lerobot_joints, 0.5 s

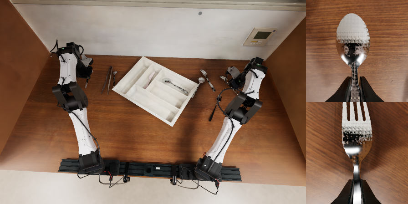R joints -28 160 154 -70 -11 -61, 523 -499 26, 30 5 -95, 53 -84 12, 9. L joints 18 151 151 -80 1 24, 511 419 62, 13 2 -99, -9 -100 -4, 10. Camera -29 -22 819, 45 2 -89, 5 -100 0
{"right_j1.pos": -28.2, "right_j2.pos": 159.8, "right_j3.pos": 154.4, "right_j4.pos": -70.2, "right_j5.pos": -11.1, "right_j6.pos": -60.9, "right_grip.pos": 9, "left_j1.pos": 17.6, "left_j2.pos": 151.0, "left_j3.pos": 151.2, "left_j4.pos": -80.0, "left_j5.pos": 1.2, "left_j6.pos": 23.9, "left_grip.pos": 11}

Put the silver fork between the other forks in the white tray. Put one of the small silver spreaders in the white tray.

{"right_j1.pos": -25.0, "right_j2.pos": 143.7, "right_j3.pos": 140.4, "right_j4.pos": -66.8, "right_j5.pos": -11.6, "right_j6.pos": -60.4, "right_grip.pos": 0, "left_j1.pos": 15.4, "left_j2.pos": 147.1, "left_j3.pos": 153.6, "left_j4.pos": -83.4, "left_j5.pos": 1.3, "left_j6.pos": 24.9, "left_grip.pos": 0}
